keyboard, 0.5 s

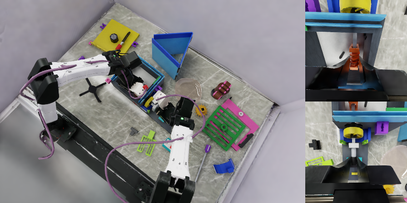R 45 816 157, -54 71 45, 64 -1 77, 22. L -106 824 285, 33 90 -28, -64 -1 -76, 30. Camera 883, 0 97 25, 100 0 0

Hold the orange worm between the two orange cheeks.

R> f1 s1 x15 L> f1 s3 x13
